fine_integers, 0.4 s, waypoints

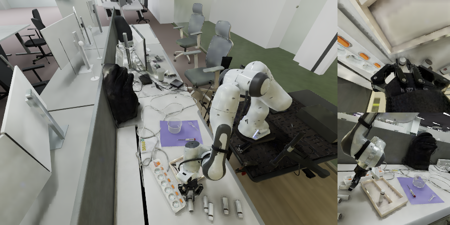R 566 304 14, 10 40 -91, -97 24 -1, 35. Camera 746 550 931, -18 -71 -68, -97 25 -1
56614,30406,1393,-17127,21876,3664,3466

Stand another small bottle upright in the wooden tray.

56461,30286,3632,-17185,21885,3706,46
